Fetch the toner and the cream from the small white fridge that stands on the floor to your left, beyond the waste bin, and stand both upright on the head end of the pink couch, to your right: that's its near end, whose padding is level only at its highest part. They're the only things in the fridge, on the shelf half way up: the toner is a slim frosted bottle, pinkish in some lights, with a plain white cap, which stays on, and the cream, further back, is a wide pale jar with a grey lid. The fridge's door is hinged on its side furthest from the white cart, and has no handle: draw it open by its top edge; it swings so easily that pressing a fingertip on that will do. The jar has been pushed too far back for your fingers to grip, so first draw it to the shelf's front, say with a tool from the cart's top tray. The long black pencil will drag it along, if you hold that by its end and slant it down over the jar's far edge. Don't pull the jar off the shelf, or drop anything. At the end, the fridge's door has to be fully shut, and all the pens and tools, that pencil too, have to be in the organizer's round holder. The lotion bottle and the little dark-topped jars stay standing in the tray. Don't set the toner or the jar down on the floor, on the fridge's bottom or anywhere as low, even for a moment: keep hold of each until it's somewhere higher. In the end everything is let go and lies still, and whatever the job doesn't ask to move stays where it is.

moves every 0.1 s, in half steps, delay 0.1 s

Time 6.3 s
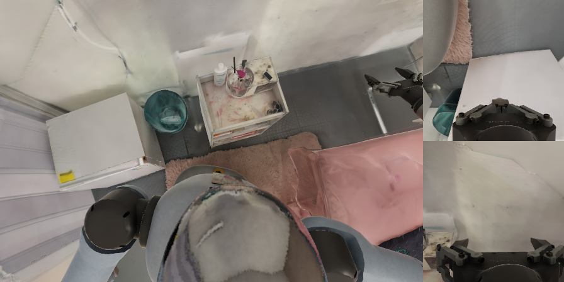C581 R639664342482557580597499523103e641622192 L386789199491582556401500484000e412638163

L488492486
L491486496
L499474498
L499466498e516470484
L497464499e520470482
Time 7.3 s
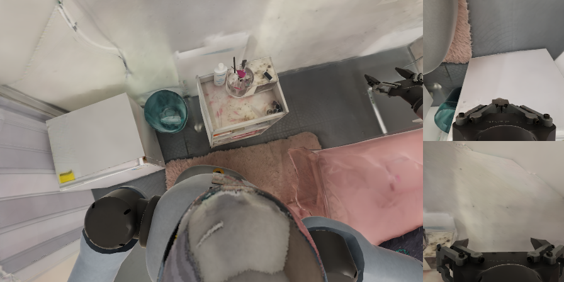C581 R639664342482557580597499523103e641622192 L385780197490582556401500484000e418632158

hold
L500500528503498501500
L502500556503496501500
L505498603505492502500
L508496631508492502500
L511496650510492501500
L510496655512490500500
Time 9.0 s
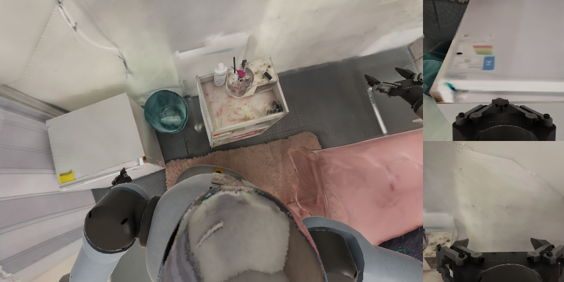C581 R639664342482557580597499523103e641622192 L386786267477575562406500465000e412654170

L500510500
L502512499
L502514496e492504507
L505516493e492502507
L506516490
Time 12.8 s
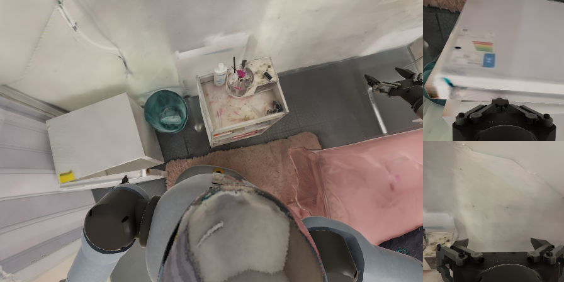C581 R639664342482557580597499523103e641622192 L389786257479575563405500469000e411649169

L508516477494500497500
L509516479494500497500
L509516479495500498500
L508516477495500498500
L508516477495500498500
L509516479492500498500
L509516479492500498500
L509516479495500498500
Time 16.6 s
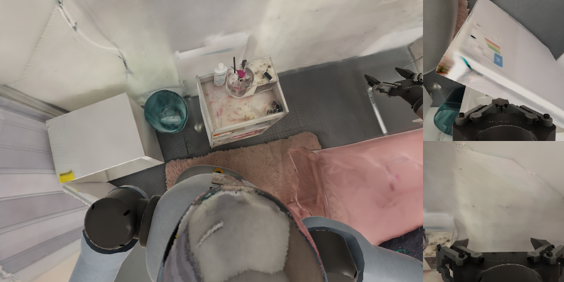C581 R639664342482557580597499523103e641622192 L386783199490582556401499484000e418635159

L499482503
L499494503
hold
hold
hold
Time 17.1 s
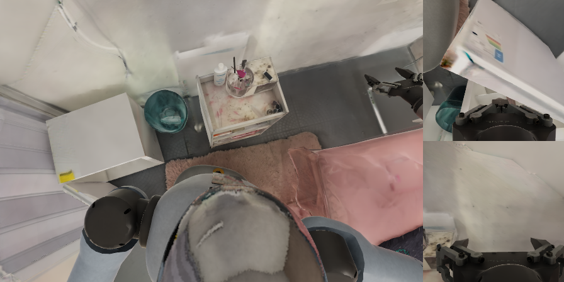C581 R639664342482557580597499523103e641622192 L386780200490582556401499484000e419631158

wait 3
L517498518502494499514
L534498536503490501514
L555498565507482501538
L563500584510478501530
L536512604513472499531
L498526618513468499517e495554516
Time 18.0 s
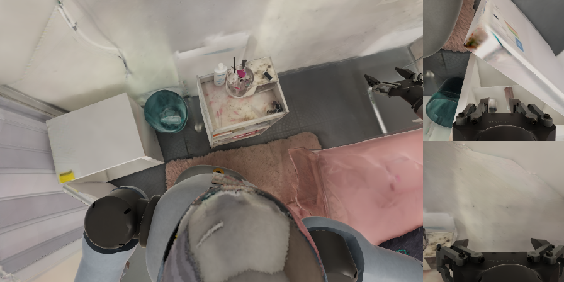C581 R639664342482557580597499523103e641622192 L395781211480580556405499469038e425633156

L463534622513468502521e474570531
L459540618512470500514
L454550609510470501520
L449556600510474501514e481590552
L448564587507478501510e472588564
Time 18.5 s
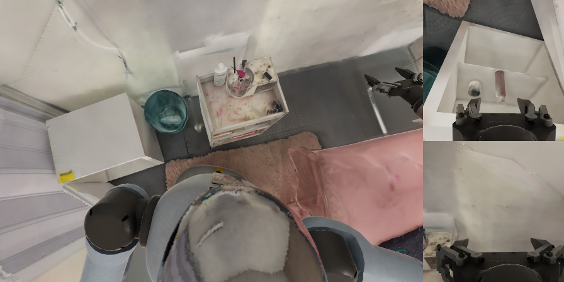C581 R639664342482557580597499523103e641622192 L385790239463574556418502443068e424651163

L447570576504484502500
L451582564501488502500
L450588554501490502500
L449588547501494502500
L451588544499494503500e492576596
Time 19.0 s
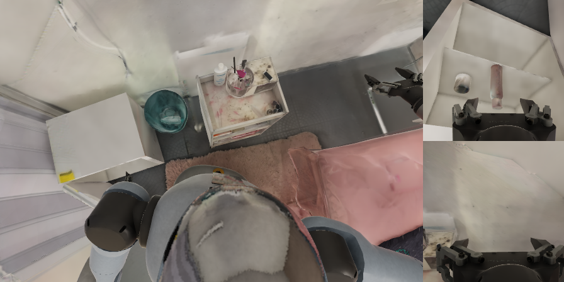C581 R639664342482557580597499523103e641622192 L373809257456572554425504433074e421673180

L458568531e492558583
L472552523
L484528504
L493510499
hold
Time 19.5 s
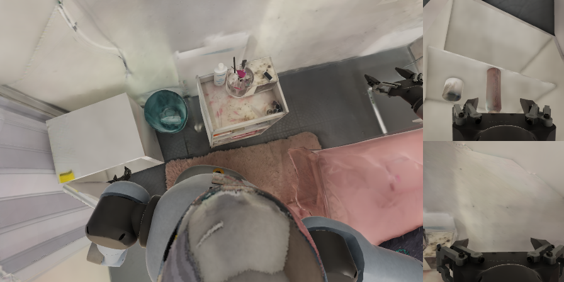C581 R639664342482557580597499523103e641622192 L366822264454572552427503432074e421685196

hold
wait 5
L487510521
L474520540501498502500
L462526558501498502495
L459532558501498502495
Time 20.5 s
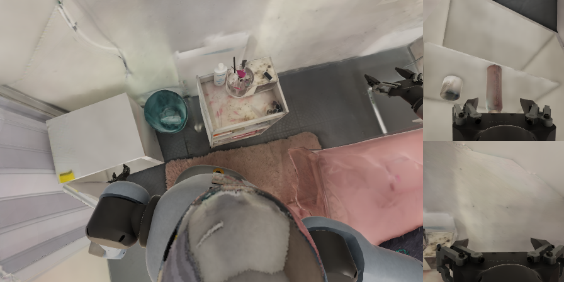C581 R639664342482557580597499523103e641622192 L362824269453571552427503432074e420687203

L459530549501498502493
L465528540498498501495
L471524526498500501493
L476518523498500501495
L488514502496498500460
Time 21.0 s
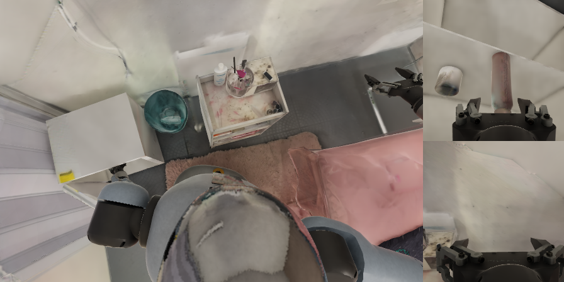C581 R639664342482557580597499523103e641622192 L354830283453570554427504432065e421694224

L494506494497498499460
L500502491498500501460
L502502495500500500462
L500502496500500500462
L501502497500500500462
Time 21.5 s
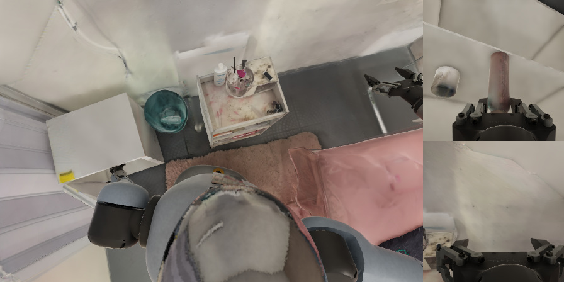C581 R639664342482557580597499523103e641622192 L353831283453570553427503431039e421695230

hold
hold
hold
hold
L507494489
L515486478
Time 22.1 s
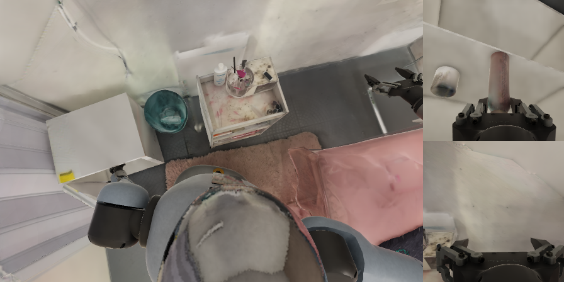C581 R639664342482557580597499523103e641622192 L353831282452570553428503431039e421694228

L528472456
L538462449
L552454438
L559448434502504499490
L574436451503512501490
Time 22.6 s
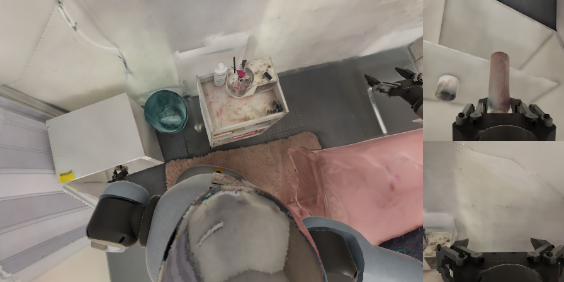C581 R639664342482557580597499523103e641622192 L362824267452571552428502431039e421687202

L584428466504518502490
L604420485505524502490
Re502486499 L612414494504528502490
R475510493500494500500e499490494 L615408504504532502490
R452522484501486502500 L616404510505532502490
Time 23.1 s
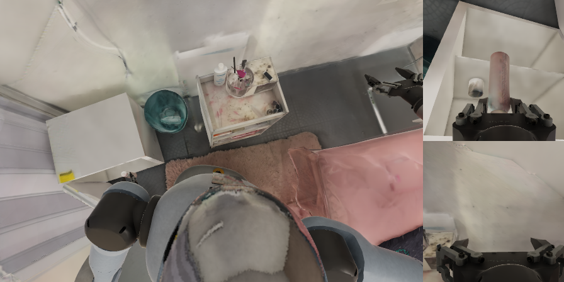C581 R638664342481557580597499524103e641622191 L385807258461570560416500446039e419671179

R415538472502478503500 L608400517505532502490
R397552464504474502500 L602398523504534500490
R376556460502468503500 L596394535502538499490
R374556456502466503500 L593392542502538499490
R374554456503468505500 L590386550503538498490
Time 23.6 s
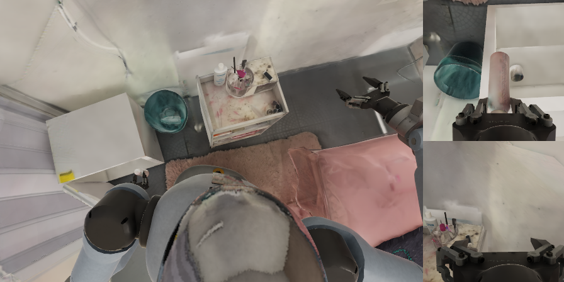C581 R615674335463554575590499544103e640622189 L410783262481569570403499474039e411651170

R376558455503468505500 L590384550503540498490
R376558455502468503500 L587384552503540498490
R374558456502466503500 L586384555503540498490
R374556456502466503500 L591390559502540499490e420434557
R377558457502468503500 L594396561501540497490e417444572
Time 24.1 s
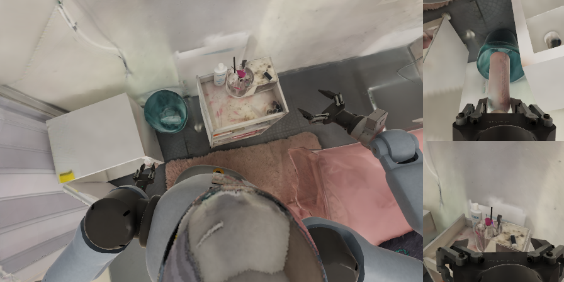C581 R584688325441550564573499568103e642618195 L431756274506568573400499509039e396633174

R376558464502470503500 L599404570502538496490
R375562470499470503500 L600410575502536496490
R373562478499470503493 L602416583502536496490e442498588
R373562482498470504493 L604422586502536496490e442512601
R376564492498470504488 L604424591503538498490
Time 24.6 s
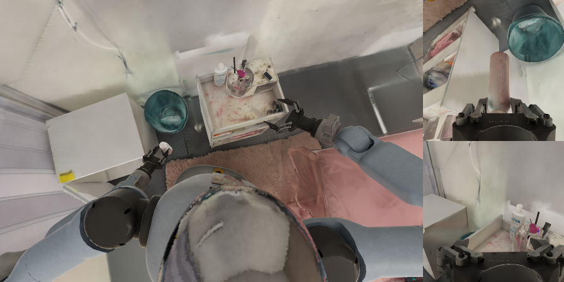C581 R553701318425547547552498585100e643605226 L453736291529569566409500541039e380627193

R375560502500472504492 L606424590503538498490
R373562507500474504488 L607430591505538497490
R371560508500474504492 L608440590505538497490
R377556510500474504489 L605458588503538498490
R383552509500476504492 L600470588503538498490e513580624
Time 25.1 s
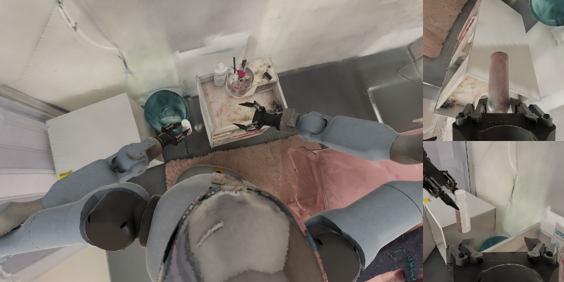C581 R522716319415545527529499596084e632611263 L479722311550569553427501569039e372638220

R410540507500482504492e445556565 L577480571504530500490e519568595
R432530506500488504500 L554484555504520500490
R466516505499494503500 L529492527502510499490
R482504501 L510496513
R494498501
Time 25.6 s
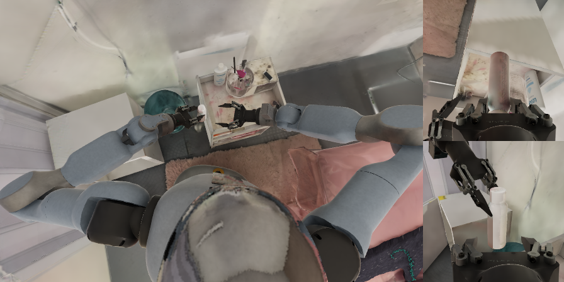C581 R506724320412544516517499599075e620620278 L494719324560568543442499581039e376652238

R490496499
R490496499
R490496499
R494498497
R496500498
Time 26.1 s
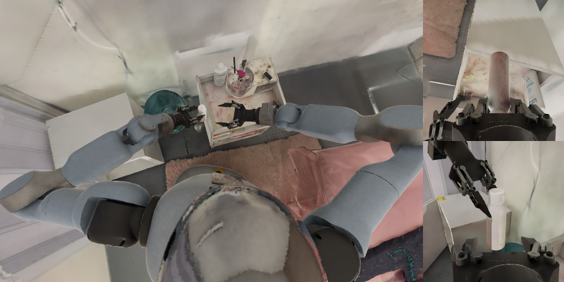C581 R506724320412544516517499599075e620621278 L494719324560568543442499581039e376652238

hold
hold
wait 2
R479510503
R457518506
R440528508500500500492
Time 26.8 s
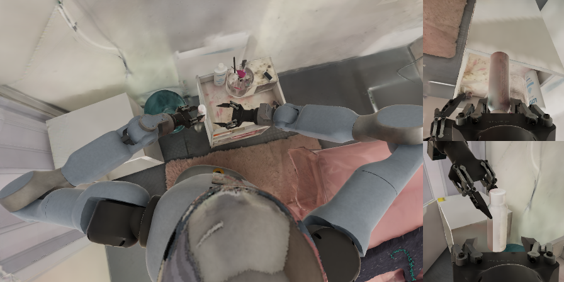C581 R502725320411543516517499599075e619623279 L494719324560568543442499581039e376652239

R437534510500502500492
R446530510500502500492
R457524508e454512533
R480514509502500499460e470500524
R497508502501498497460
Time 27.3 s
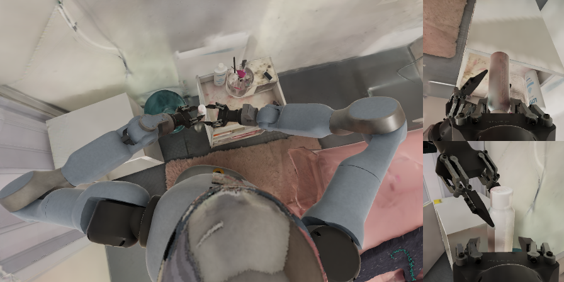C581 R488731322411542516517500598061e609629287 L494719324560567543442499581039e376652239

R509504504501502497460
R504504500500500500460
R503504498500500500460
R504504500499500498460
R503504498
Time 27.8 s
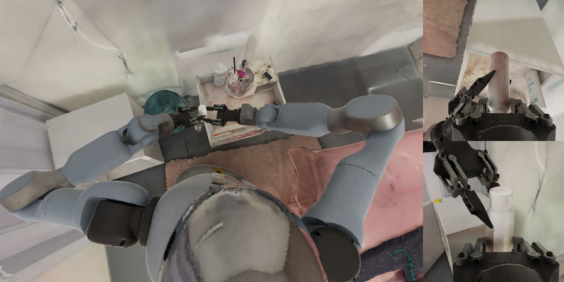C581 R488731322411542516517499598043e607629288 L494719323560567543442500582039e376652239

R503504498
R503504498
R503502498
R502502499
R502502499
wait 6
L498500501500500500530
L498498501500500500530
L498500501500500500527
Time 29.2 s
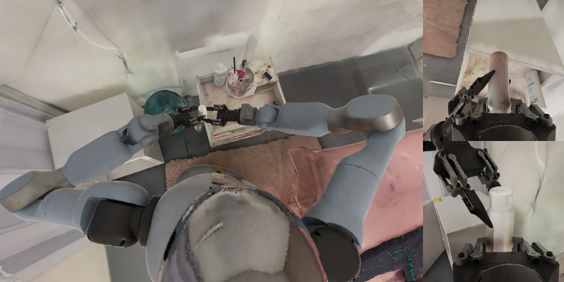C581 R489732322412544516518500598043e607628288 L494719324560567543442499582049e376652239

R491488505 L502504492497500499510
R491488505 L502504492
R495494503 L502502495
R497496502 L502502496
hold
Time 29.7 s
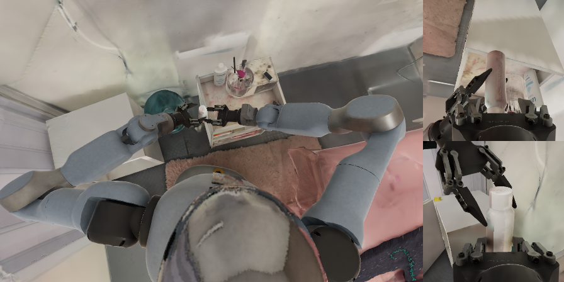C581 R489732322412544516518499598043e608628287 L494719324560567543442499581067e376651238

R524494505 L486484487
R549490509 L469466478
R582482511502510499490 L470458492492490502500
R595476501500518500490 L477460504482480501500e487460517
R608462480498534501490 L491458533477470499489e510524526
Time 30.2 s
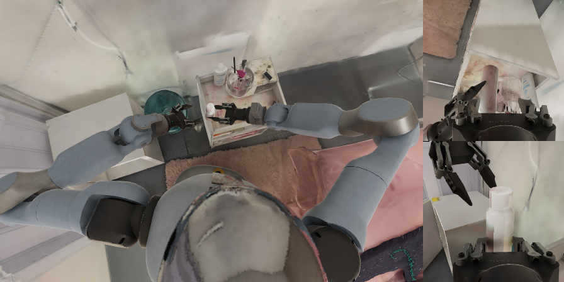C581 R500728324412543520521499598043e615624282 L489714321557570542437505578067e373644239

R615450467500544500490 L497464552471462502489
R613442452498548501490 L514462561469460499484
R609438452497548502490 L515466567471462498490e530520618
R610440454498548504490 L512476578471460502489
R610440459499548503490 L521482582471460502494
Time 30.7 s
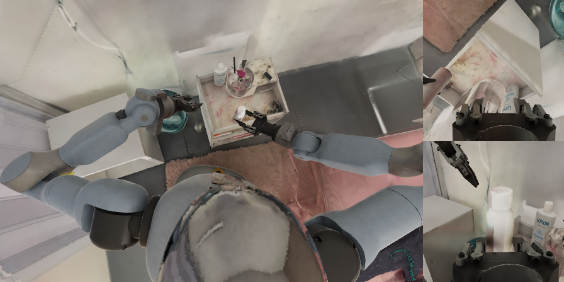C581 R530716318427543553558498582043e636614252 L489707333543582537415523547050e380653256

R613444459498548501490 L535488582470462501493e578538621
R613444459499546503490 L536494588470460501500e577508624
R615448460499546503490 L538500591471462502494
R616452462499546503490 L542504587470462501500
R618450465502546503490 L542504587470460501494e586482599
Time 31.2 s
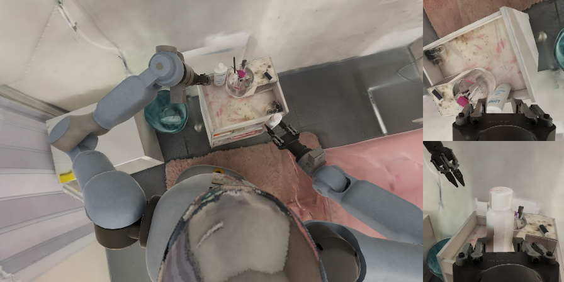C581 R561704308455545577586499551043e642612200 L499706352532591525405531508041e401661285

R622452468504546502490e403514312 L540504588469460502500e582464596
R624458464503544501490e406490358 L535504590470460503494
R622462461500542500490 L538506587469460502500
R624464460500544500490 L536510581469462502494e583438573
R624462460500542500490 L535510582471462502500e586434566
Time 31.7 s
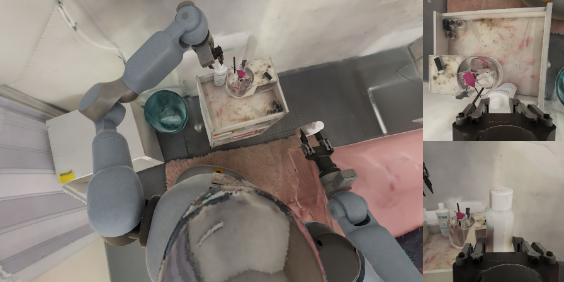C581 R593694299488543589599499514043e620616156 L511708370527596508409528468034e424655306

R626462459500542500490 L534516573474464503495
R626462459500542500490 L535520563474466503500
R624464460500544500490 L535530549475468500500
R624462460499544498490 L536532544478470501500e598450527
R624462460500542500490 L530532536480474502500e595446522
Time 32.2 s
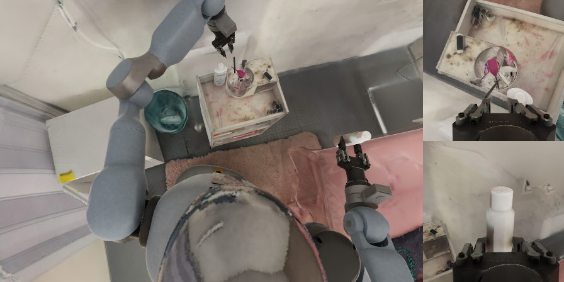C581 R626685289522544587597499476043e602613142 L523713384526596492422517440029e448645317

R624462460502542499490e461528480 L522524538484478504500
R626476454501542497490e472536486 L505516525489486501500
R624486451502540499490 L495508512497492502500
R620506444500538500490 L489500509
R621520438500536500490 L499496503e491486505
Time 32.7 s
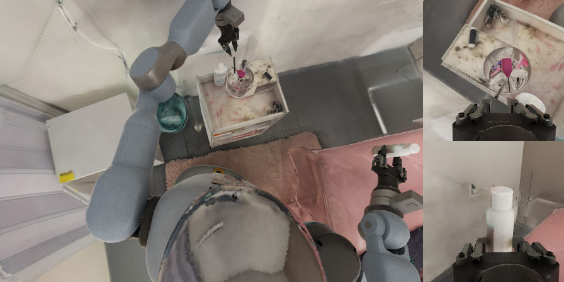C581 R657679278552543574582499443043e595619138 L527718389526595486430509429029e464637320

R613532436500534500490 L499496503e491484505
R607536437500532500490 L494496506
R572536457498522501490
R543534474498514501490
R515532489e503520505
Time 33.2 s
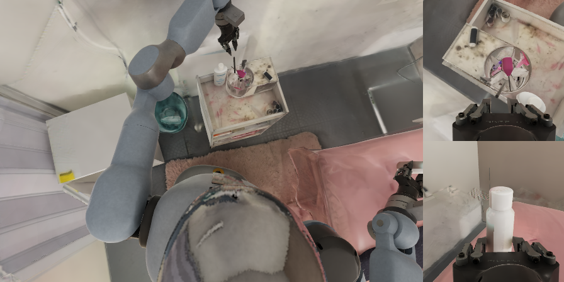C581 R681686265569543559565499424043e597625140 L527717390526596487430509429029e463635320

R504530495
R501522497 Le493482504
R501516497 Le494482506
R500508500 L491502505
hold
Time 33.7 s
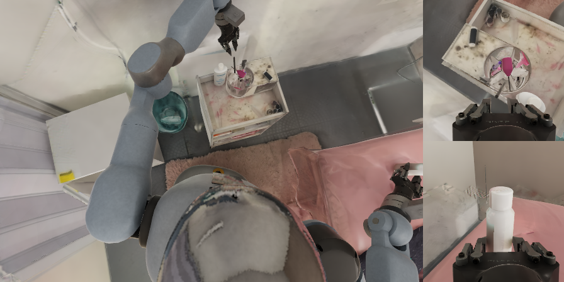C581 R682691264570543557564499423043e598628141 L527717390526596487430509429029e463633321

L501504497
L501504497
hold
hold
hold
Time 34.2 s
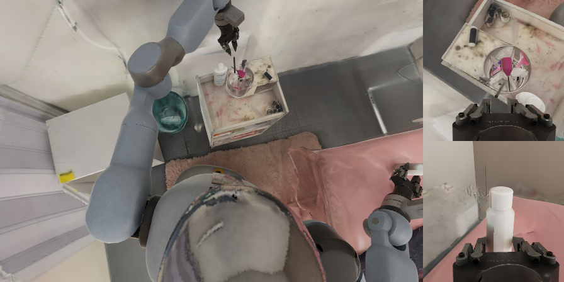C581 R682691264570543557564499423043e598628141 L527717389526596487430509429029e463633321

hold
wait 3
L506514503502498496495
R500502500 L511530507503498494495
R500502500500500500529 L508546502502498496500
R500502500500500500529 L507548501502498496500
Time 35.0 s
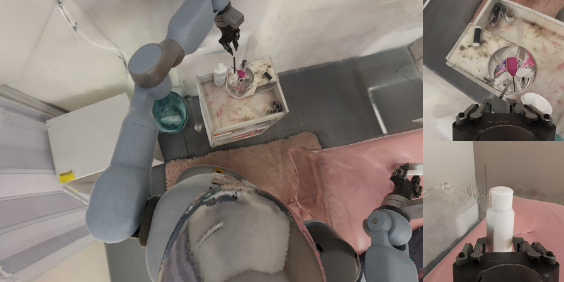C581 R682692264569543557564499423044e598628141 L529720391529595489431513429025e463635320

R500500500500500500526 L505546493
R500502500500500500509 L502544487
R482490485 L502542487e510510497
R465476471 L503538489e511508496
R448464472500494500500 L491524489498502505490
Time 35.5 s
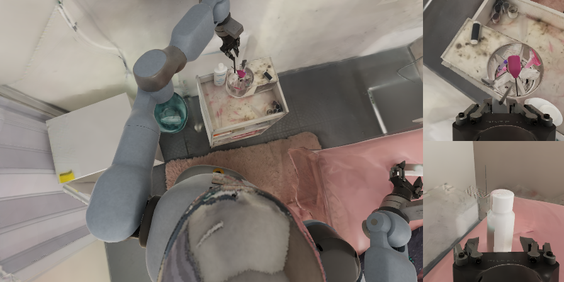C581 R680690262570543557564499423070e596626140 L531730390531594490432515429024e464639319

R436458481500488500500 L485512486496502505490
R426460512497474502511 L484504484494502506488
R420462541495460503511 L485504486494502506493
R437468543497464502512 L491502492498500504486
R454478528497474502506 L496500498500500500490e492494502
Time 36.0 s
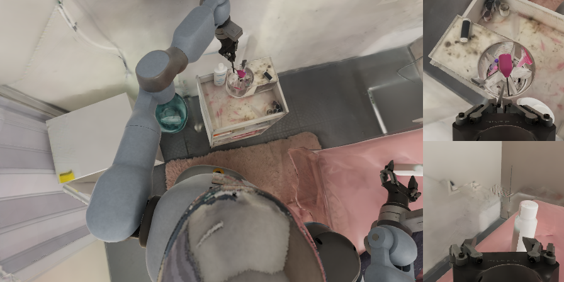C581 R663681264555545570579499439080e586615134 L528732387527595487430510429009e465639319

R476488514498486501500 L499500498500500500495
R493494504 L497502499501500502495
L499500498500500500495
hold
hold
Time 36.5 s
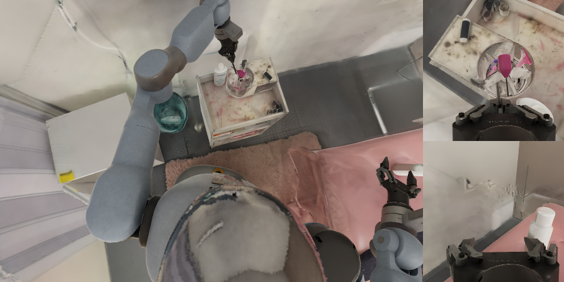C581 R659679267549546574584499446084e586611134 L528732387527595487430511429006e463638319

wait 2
L502486496502500508495
L508472493505500513495
L516452496508502514495
L513446495507502512495
L503424498507502508495
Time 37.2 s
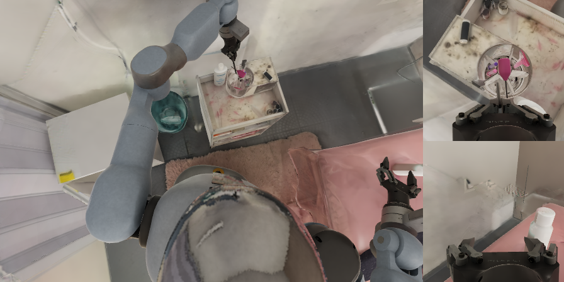C581 R659679267549546574584499446084e586611134 L529726385519598490430507429007e461634321

L496406500505502504495
L488394502507500501495
L492392498508500498495e443430509
L483390491511500496495e427424505
L477388492516500496495
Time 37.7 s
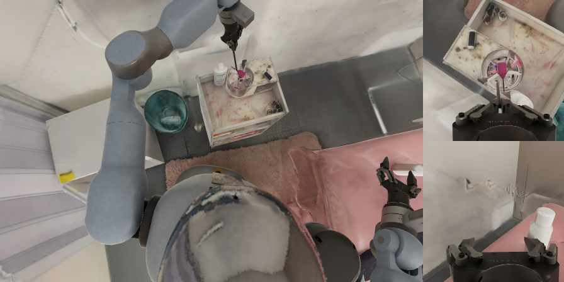C581 R659679267549546574584499446084e586611134 L526703385518598495431509428007e451622323

L480406488513500495495
L489420488509500495495
L497456490e476464495
L501482497e492476498
hold
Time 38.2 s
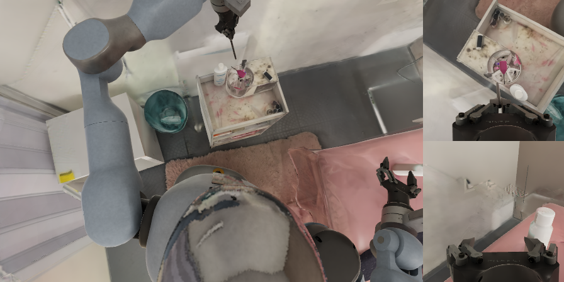C581 R659679267549546574584499446084e586611134 L522684384521598503433517428007e437610321

hold
hold
L492498491514516504495
L482498480526532509495
L470496464535550513495
L469496453543560515495e419460470
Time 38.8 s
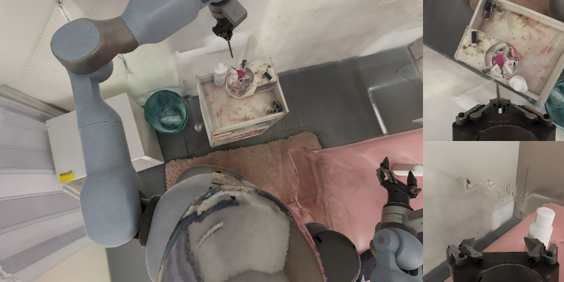C581 R659679267549546574584499446084e586611134 L519684382518598513422522441007e431608319

L465496446546564516495e415462463
L468496443544564517495
L468498443541564516495
L469498442541564516495
L468498443543562515495
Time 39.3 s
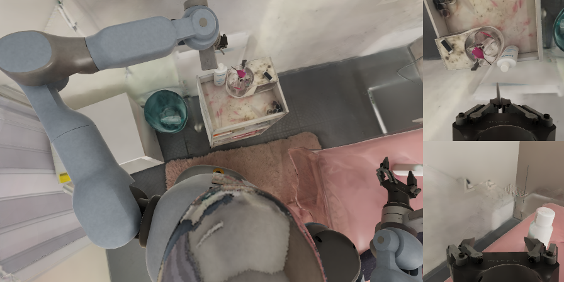C581 R659679267549546574584499446084e586611134 L509682373519589542402521501007e410602309

L468500440543562515495
L460514433536548514495e415534431
L452528428529532511495e423542429
L441558416516506507495
L429578407505484502495
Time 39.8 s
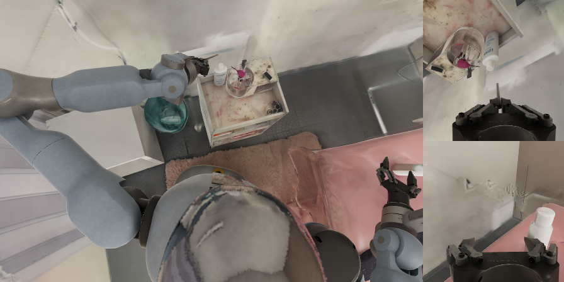C581 R659679267549546574584499446084e586611134 L497685360529573561409501542007e390608294

L424588403500474500495
L417592402498470501495
L421594400497468499495e482558471
L422596399497468499495e485562474
L428600396493470499495
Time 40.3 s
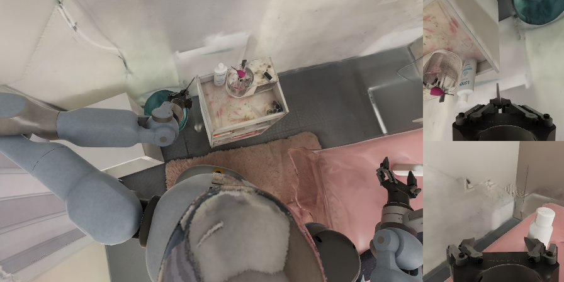C581 R659679267549546574584499446084e586611134 L477705339512571570401500517007e383619285

L432602396490470499495
L439602397489472497495
L443604395487474498495
L444606394486474499495e500574468
L449606393485474497495e495578455
